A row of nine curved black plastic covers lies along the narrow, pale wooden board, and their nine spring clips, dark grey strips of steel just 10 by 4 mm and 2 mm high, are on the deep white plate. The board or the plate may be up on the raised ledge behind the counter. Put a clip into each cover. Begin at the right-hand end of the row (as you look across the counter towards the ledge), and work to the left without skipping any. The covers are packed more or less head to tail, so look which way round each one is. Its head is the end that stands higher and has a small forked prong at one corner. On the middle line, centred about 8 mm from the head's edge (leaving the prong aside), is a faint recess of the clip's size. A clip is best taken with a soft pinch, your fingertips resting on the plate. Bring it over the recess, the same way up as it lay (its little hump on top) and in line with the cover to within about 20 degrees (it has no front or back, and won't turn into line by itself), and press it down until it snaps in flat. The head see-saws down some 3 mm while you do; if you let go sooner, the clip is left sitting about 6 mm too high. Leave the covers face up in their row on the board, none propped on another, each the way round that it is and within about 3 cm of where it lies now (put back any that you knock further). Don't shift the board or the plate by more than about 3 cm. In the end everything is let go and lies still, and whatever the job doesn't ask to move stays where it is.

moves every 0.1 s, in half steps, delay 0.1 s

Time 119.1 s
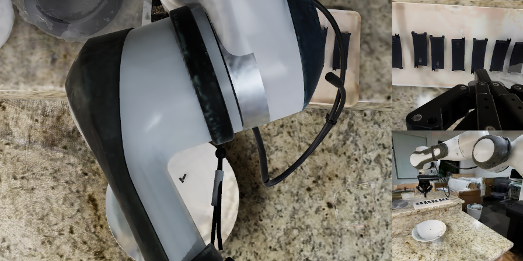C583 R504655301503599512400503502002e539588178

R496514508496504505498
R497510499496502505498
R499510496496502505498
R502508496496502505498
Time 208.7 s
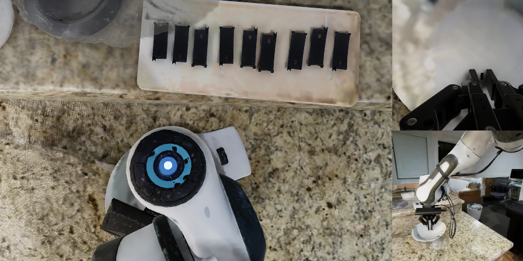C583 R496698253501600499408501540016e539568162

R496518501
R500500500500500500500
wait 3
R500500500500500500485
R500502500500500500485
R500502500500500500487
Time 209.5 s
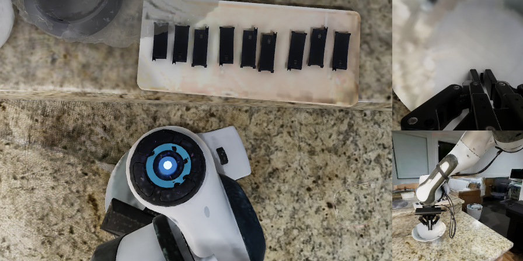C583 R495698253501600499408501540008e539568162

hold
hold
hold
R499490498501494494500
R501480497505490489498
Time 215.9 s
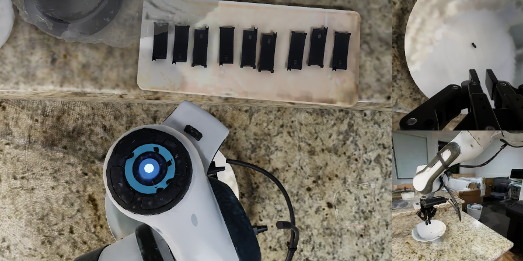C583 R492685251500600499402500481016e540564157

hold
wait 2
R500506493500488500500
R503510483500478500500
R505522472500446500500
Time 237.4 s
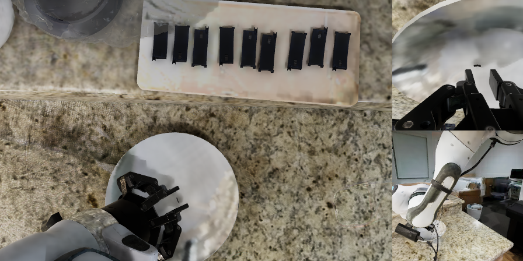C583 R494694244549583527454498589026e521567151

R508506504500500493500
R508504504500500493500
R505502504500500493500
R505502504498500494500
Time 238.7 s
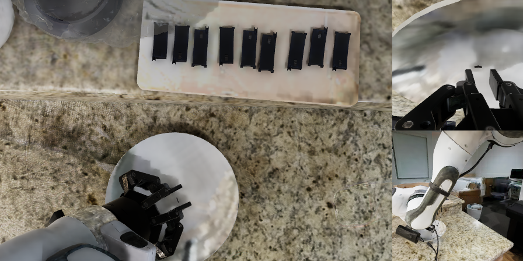C583 R495695245552581527454500589026e520569152

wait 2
R499504498
R498508501
R498514501
R498518501
R498520501
R497522502
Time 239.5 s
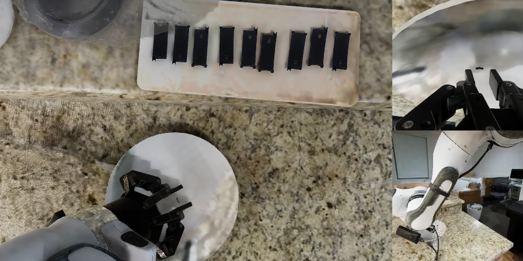C583 R496696245553581527453501589026e520569152

R495516503
R493514504
R493514504
R493514504
R493514504
R493514504
R500500500500500500500
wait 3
R500500500500500500481
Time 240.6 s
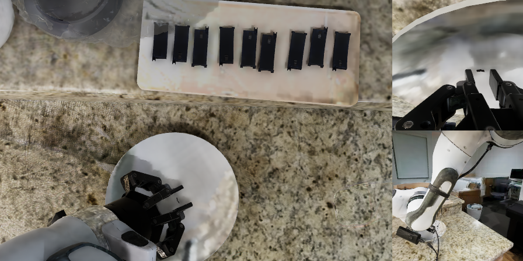C583 R496696245553581527453501588026e519570152

R500500500500500500481
R500500500500500500484
R500502500500500500494
hold
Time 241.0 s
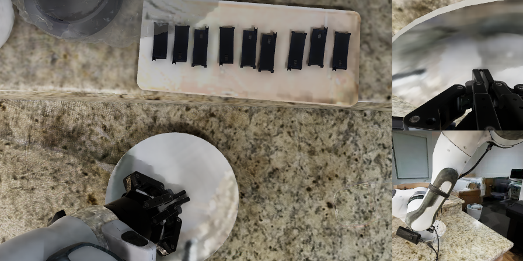C583 R496696245553581527453501588008e519570152

hold
R500494500498500501500
R500486500498500504500
R500480500491500518500
R500474500482502534500
R500470500472502555500
R502468499468502570500
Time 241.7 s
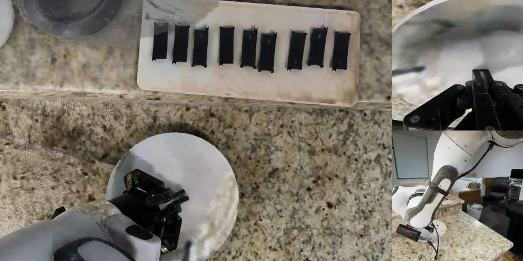C583 R495696245547585522454503589008e522569153

R506470494462502583500
R505472489462502591500
R503476486462502593500
R498480487462502593500
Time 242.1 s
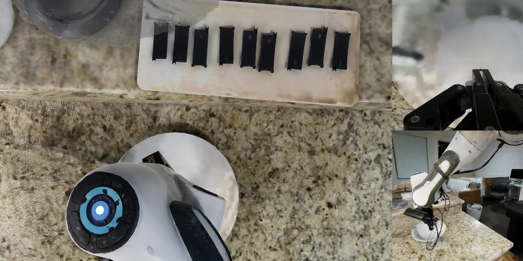C583 R495694246516599503455504589008e533565155

R492486488465502591500
R491492487465502587500
R486498493465502577500
R481500501468502570500
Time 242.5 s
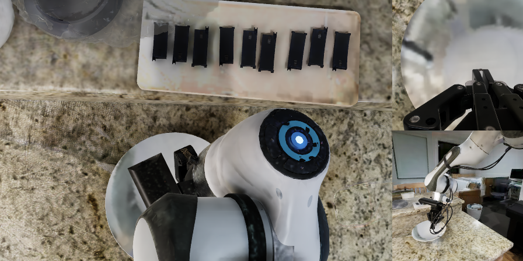C583 R497692244465592481454501589008e547565161

R480504509475502553500
R479506512483502538500
R481504511491502523500
R481500508495502513500
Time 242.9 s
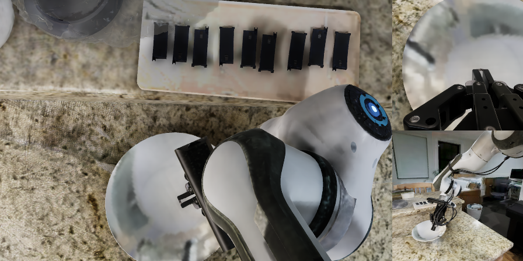C583 R496694244444577470454501589008e554571168

R485496506497502509500
R489494502497504507500
R495494503497504507500
R498494504498504504500
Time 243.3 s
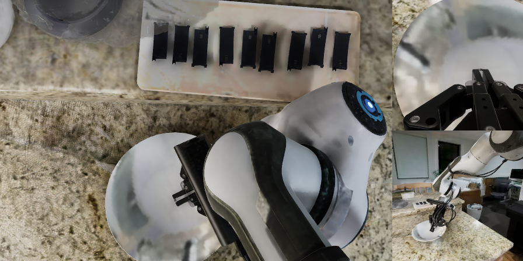C583 R494696244442576469454500589008e554574170

R498494504498504504500
R498492504498504504500
R498492504498504504500
R498492504498504504500
R498492504498504504500
R499492503498504504500
R501494502
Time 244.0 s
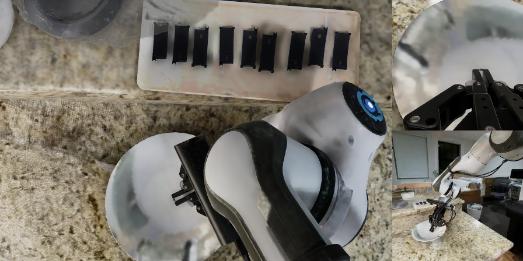C583 R494696244441575470454500589008e554574170

R500496500
hold
hold
hold
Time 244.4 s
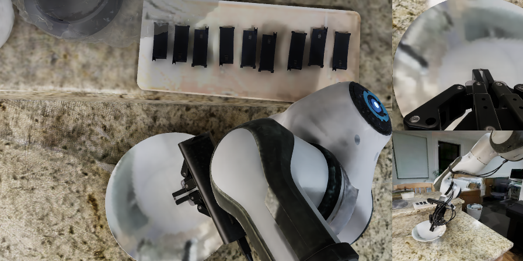C583 R494695245440574470455500589008e555574170

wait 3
R500502500
R500504500
R501504502500500500511
R501504502500500500511
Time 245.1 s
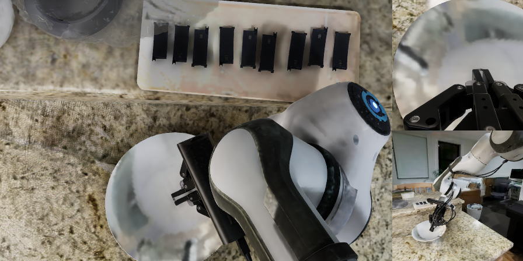C583 R494695244440574470455500589008e555574171

R501504502500500500509
hold
hold
hold
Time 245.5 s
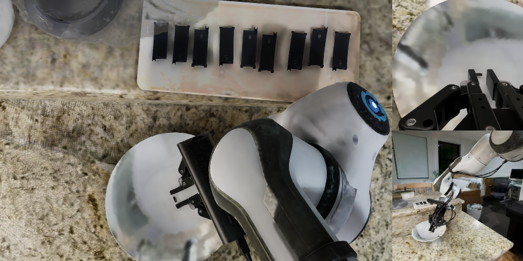C583 R494696245440574470455500589018e555574171

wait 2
R502498499
R502496499
R502492499505490497500
R502488499511480495500
R503482498523456492500
R503480493533436488500
R500478493544416482500
R499476491551402480500
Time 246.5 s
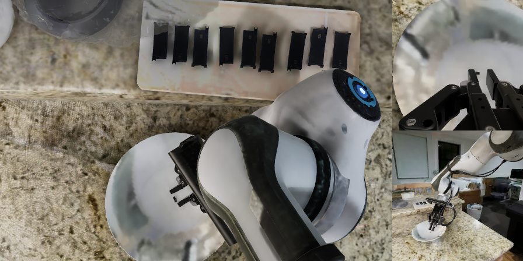C583 R494694245445577467443494582018e554574171

R496478491558390478500
R494480492560384478500
R497490495562384477500
R500502500563384479500
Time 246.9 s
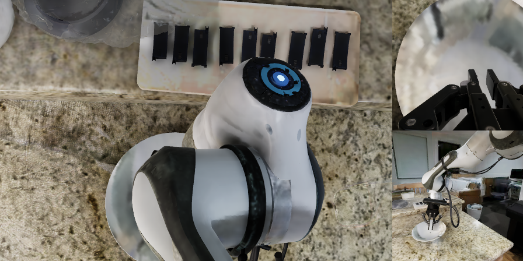C583 R493692244470589467410485541018e549572168

R505510497560392481500
R510512490556398483500
R514506488548414485500
R515500487540428487500
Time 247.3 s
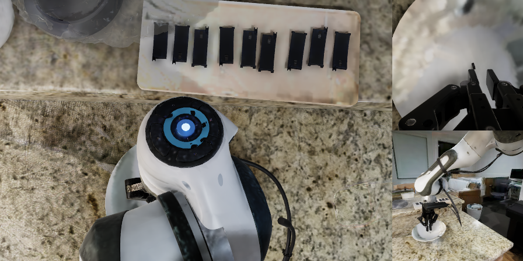C583 R491694246492598483402489485018e544569164

R513494487528452491500
R509490489518470495500
R509488492513482498500
R506488494511486498500
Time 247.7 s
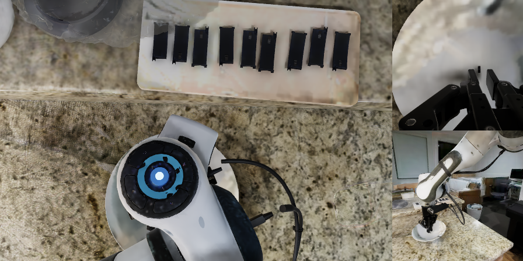C583 R492696245499600495409497459018e543566161

R506490494511488498500
R506490494511490498500
R504492492509492499500
R504494492506494498500
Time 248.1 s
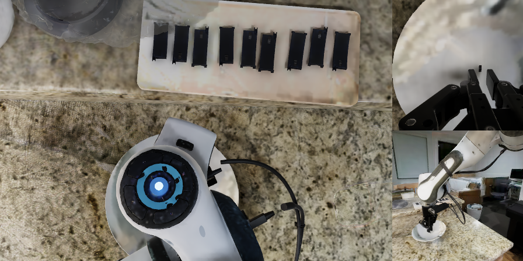C583 R492695245499600498410498456018e543565160

R504498495
R502504499
R501510502
R499514506
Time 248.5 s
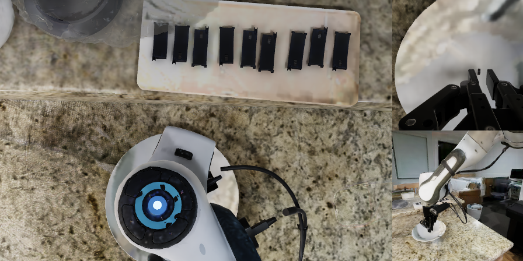C583 R493694244500600500412500453018e543564158

R499512506
R497510507
R496510508
R496508508
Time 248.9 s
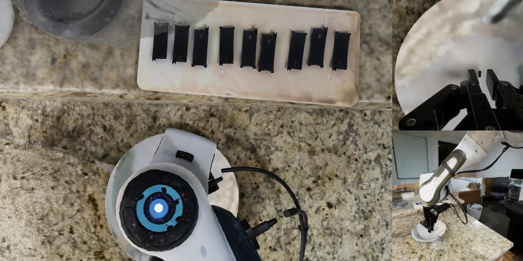C583 R493695244500600500412500453018e543564158

R496508508
R496508508
R496508508
R496508508
R496506508
R496504508
R496502508
R496500505
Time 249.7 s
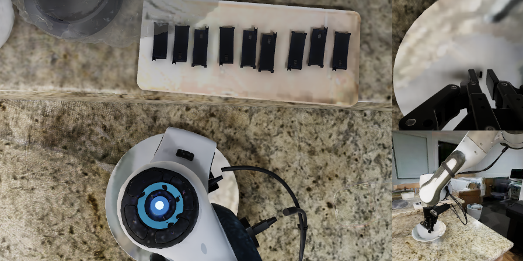C583 R493696244500600500412500453018e543564159

hold
hold
hold
hold
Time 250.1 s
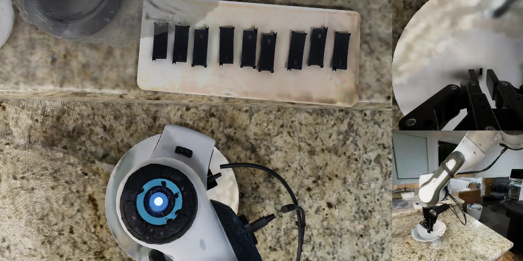C583 R493696245500600500411500454018e543565159

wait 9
R501504497499502498500
R498510497499504498500
R498514497
R498518497
R499520498
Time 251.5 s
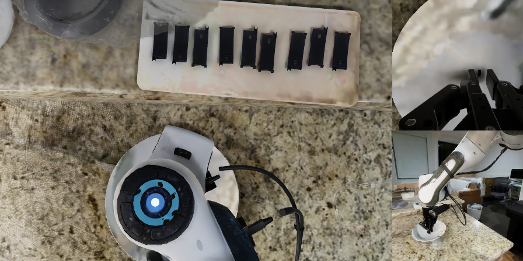C583 R492697244500600500411500455018e543565159

R500520500
R501518502
R500500500
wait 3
R500500500500500500483
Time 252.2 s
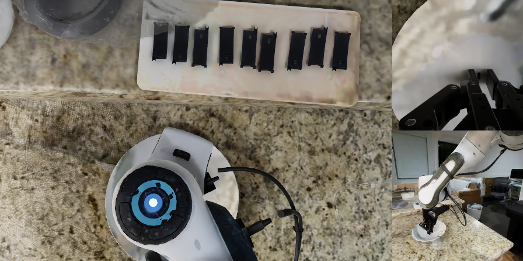C583 R492698244501600499411500455018e542565160

R500502500500500500483
R500502500500500500486
hold
hold
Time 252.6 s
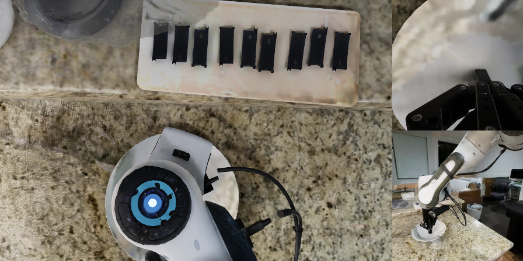C583 R492698244501600499411500455002e542565160

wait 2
R499482503
R499462503
R498422518501508502498
R498384533501516502498
R494354562501526502498
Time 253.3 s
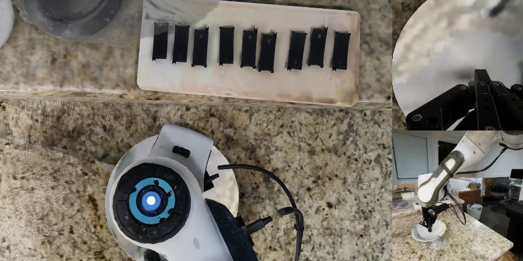C583 R492694246501600500410501457002e543565159

R491338583502532503498
R488344610503536505498
R483356628502540506498
R478382643502542506498
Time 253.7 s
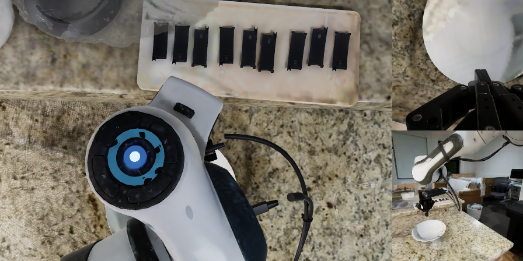C583 R492673256502600504405503469002e543562156

R470406656500542507498
R466440656500538507498
R466464656500534507498
R471496638500526507498
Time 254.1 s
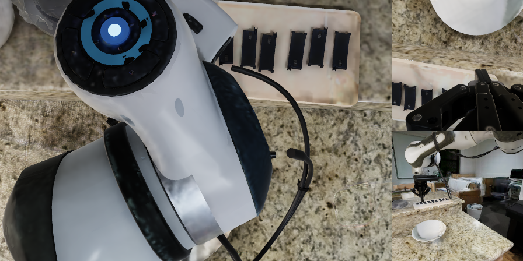C583 R491653278502600507400503491002e540571165

R475516623499518506498
R480522591501512504498
R486522565502506503498
R492514542
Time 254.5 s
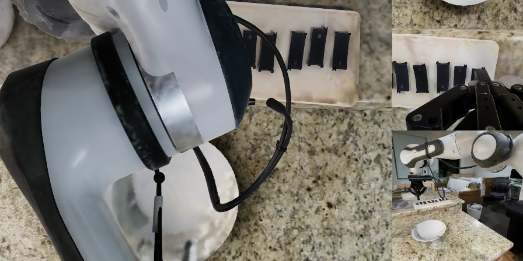C583 R488656292501600506400501501002e535587177

R497512524
R502510513
R504510509
R504512507
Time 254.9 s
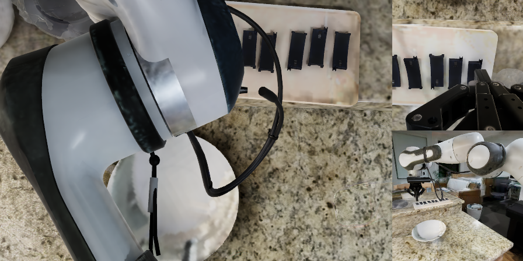C583 R487658295501600507400501501002e533593179

R504512507
R506512508
R504512509
R504512509
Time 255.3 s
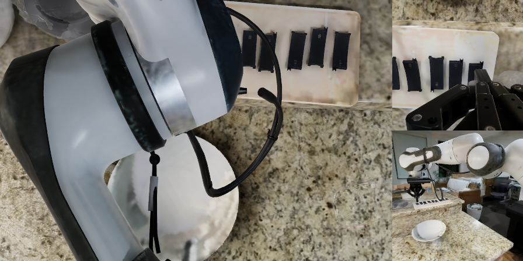C583 R487660295501600506400501501002e533594180

R504512509
R504508509
R504506509
R502504511
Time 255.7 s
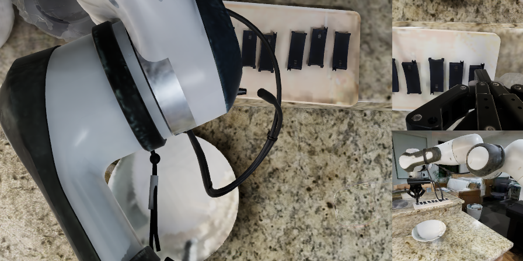C583 R487661295501600506400501501002e533594180

R502504511
R502504511
R502504511
R503502508
R502502506
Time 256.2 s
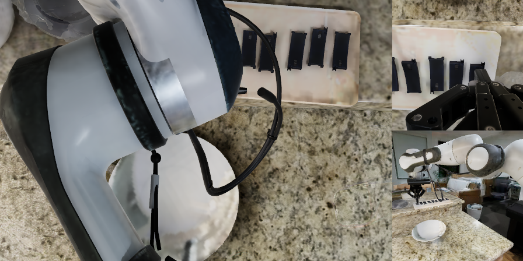C583 R487661295501600506400501501002e533594180

hold
hold
hold
hold
hold
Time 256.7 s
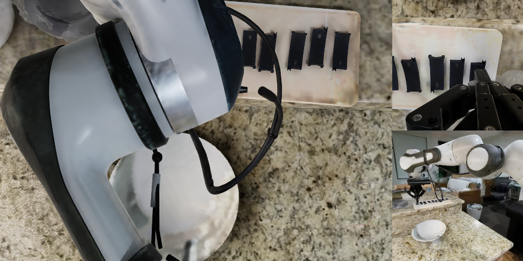C583 R488661296501600507400501502002e533595180

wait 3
R499502496
R501504494
R501504494
R502506492
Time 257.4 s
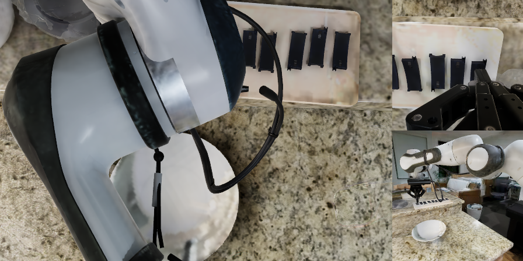C583 R488661296501600507400501502002e533595180

R502506492
R500506490
R500504490
R500504490
R500502490
R502500492
R504496492
